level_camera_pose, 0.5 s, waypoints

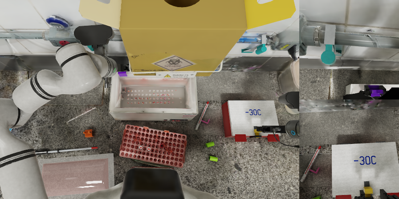R 433 700 96, 0 99 15, 100 0 0, 37. L -105 620 305, 11 90 42, 99 -12 -1, 26. Camera 845, 0 96 29, 100 0 0
R608675274500599515600500500037 L474655326511590542599488499026

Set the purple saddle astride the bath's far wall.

R608675274500599514600500500036 L477655328511590542599488498000
